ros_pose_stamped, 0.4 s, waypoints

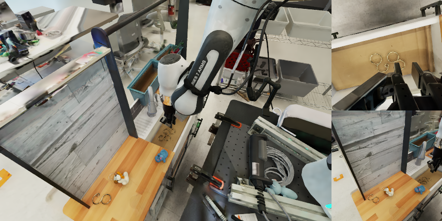R 538 -38 192, -3 -3 -100, 12 99 -4, 23. Camera 313 379 807, 35 -57 -74, -85 -53 0
pose: {position: {x: 0.5379, y: -0.0384, z: 0.1918}, orientation: {x: -0.059, y: -0.998, z: 0.018, w: 0.015}}
gripper: {position: 0.0230}

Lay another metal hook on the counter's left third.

pose: {position: {x: 0.5654, y: -0.1091, z: 0.1321}, orientation: {x: -0.045, y: -0.998, z: 0.016, w: 0.036}}
gripper: {position: 0.0227}
